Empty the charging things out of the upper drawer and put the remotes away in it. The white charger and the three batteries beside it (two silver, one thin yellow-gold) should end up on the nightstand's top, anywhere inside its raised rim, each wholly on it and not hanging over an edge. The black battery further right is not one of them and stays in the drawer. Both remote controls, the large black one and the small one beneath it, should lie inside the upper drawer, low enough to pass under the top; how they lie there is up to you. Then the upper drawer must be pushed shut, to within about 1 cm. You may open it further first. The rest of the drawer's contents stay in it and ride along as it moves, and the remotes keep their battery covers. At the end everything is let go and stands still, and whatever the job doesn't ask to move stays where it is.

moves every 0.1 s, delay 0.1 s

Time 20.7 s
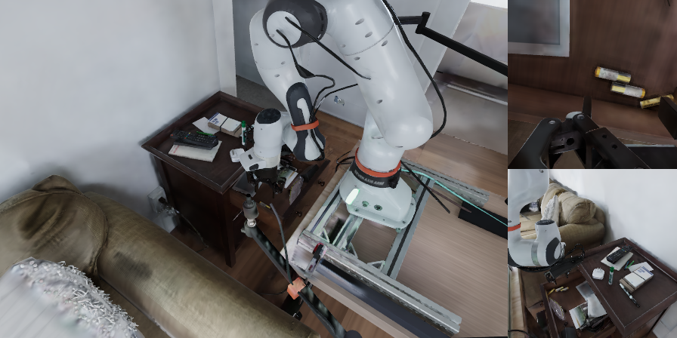C546 R511715424500600499592499460067e524549416

R499501502
hold
hold
hold
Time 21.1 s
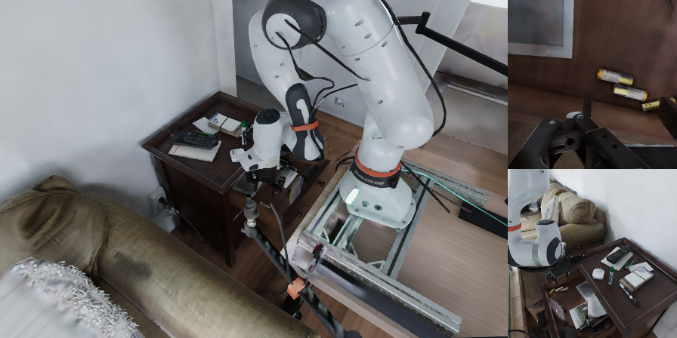C546 R510715425500600500592500461067e523550415

hold
R501512501
R502524501
R502535500
R501540499
R501540499
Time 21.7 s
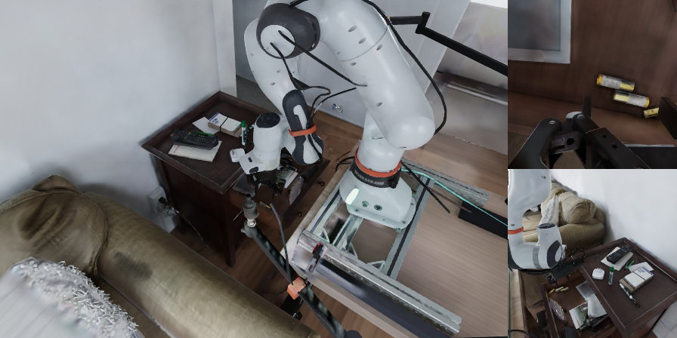C546 R511720425501600500592499461067e520554414

R500535500
R499527500
R498521500
R497517500
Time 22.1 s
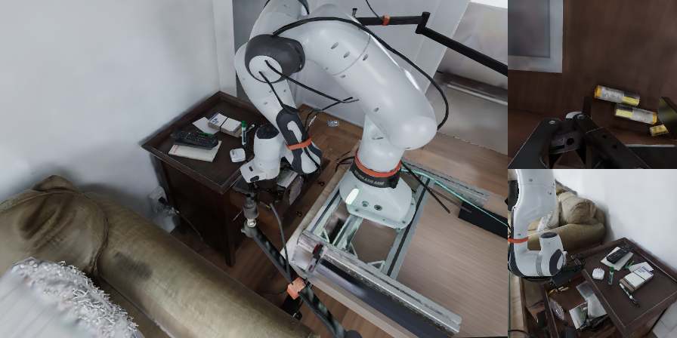C546 R512730425502600501592499461067e513566412

R497514499
R497512498
R498511497e497511505
R498511496e497510506
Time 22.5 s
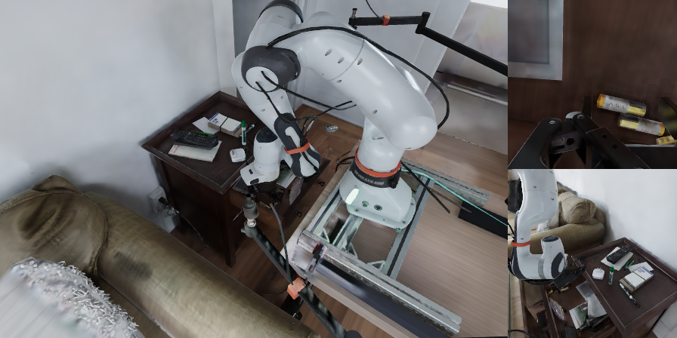C546 R512733426502600501592499461067e511569412

R498511494
R499508494
R499505495
R498503495
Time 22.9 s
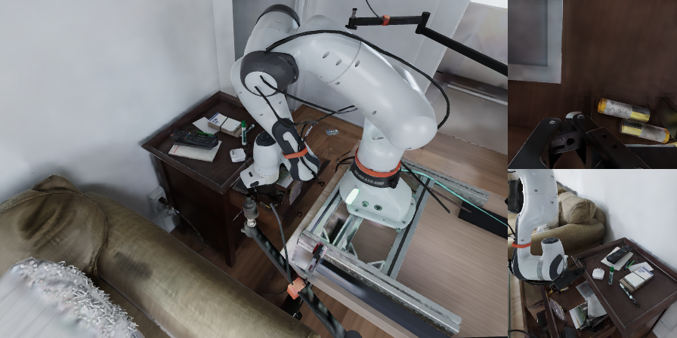C546 R512736426502600502592499462067e510572411

R498501495
R498501495
R499501496
R500501498
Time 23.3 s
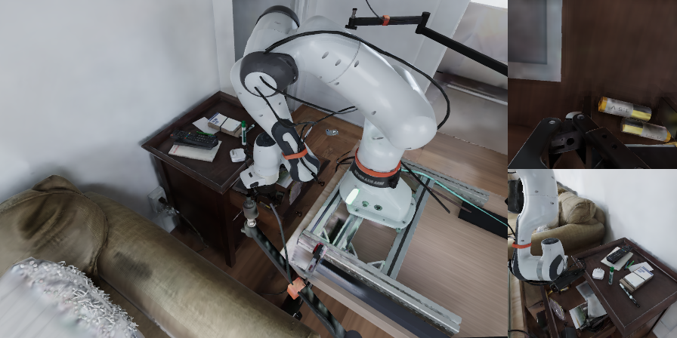C546 R511736425501600501592499461067e510572412

hold
hold
hold
hold
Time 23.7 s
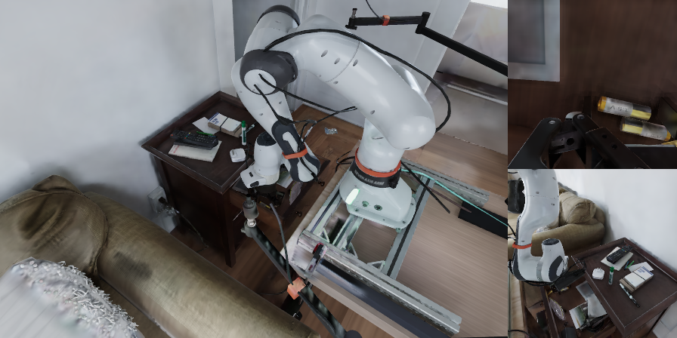C546 R511736425501600500592499461067e510572413

hold
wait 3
R500500500501499500460
R500500500501499500460
R500500500501499500460
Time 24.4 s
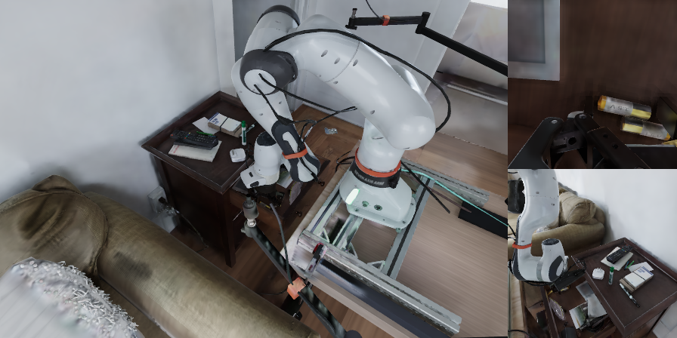C546 R511737425501600500592499461053e510573413

R500500500500499500460
R500500500500499500460
R501500500500500500460
R501500500500500500460
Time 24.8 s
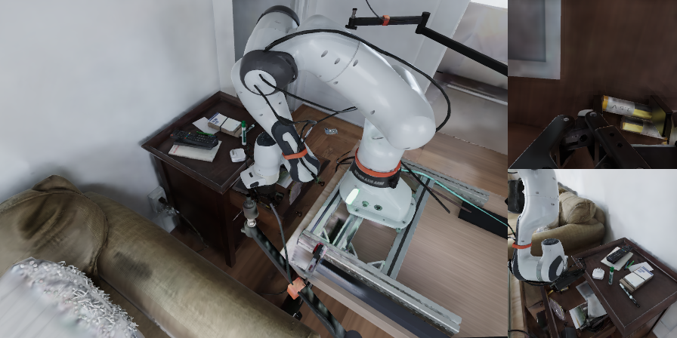C546 R511736425500600500592500461049e510572413

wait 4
R501488501
R500477502
R494454507500503500490
R487432510500507500490
R478413518500513499490
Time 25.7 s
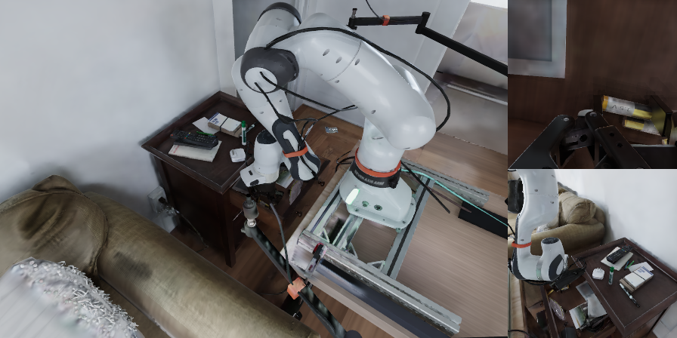C546 R510733426499600500592501461049e513568415

R472401525500517498490
R468393531500519499490
R468390539501520499490
R466401547502520499490e598431512
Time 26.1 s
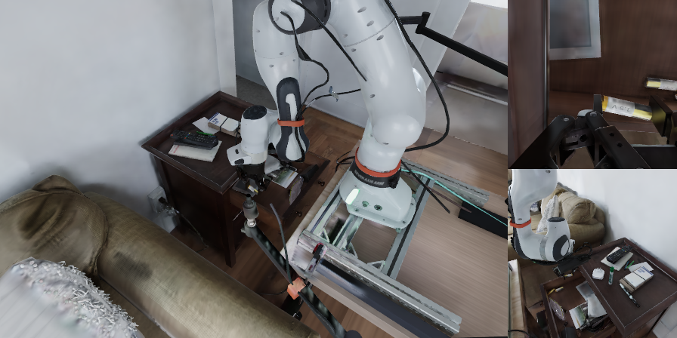C546 R496708431498600497583500445049e534544427

R464415550503520497490e570452495
R455457552503520497490
R452499548502519497490
R459534537500517497490
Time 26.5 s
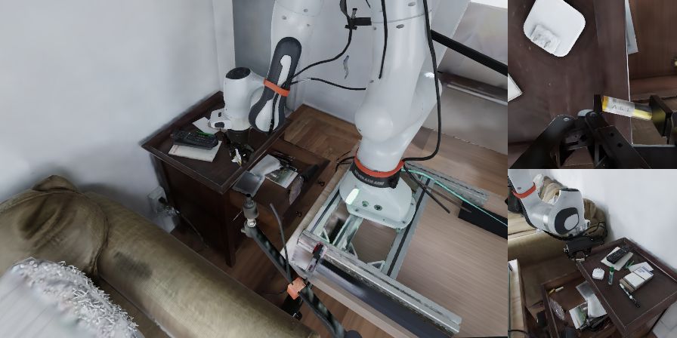C546 R484690444497600500572502431049e549534431

R466556529498515496490
R478556519498510496490
R485547514500506497490
R489530511501503498490
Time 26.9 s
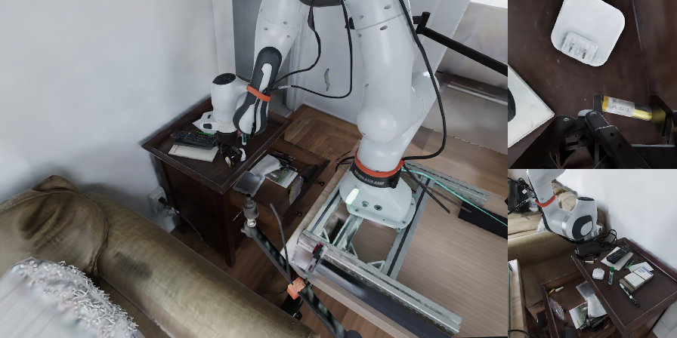C546 R476705450500600498562498421049e540544438

R492516510
R493504509
R494498509
R497498508
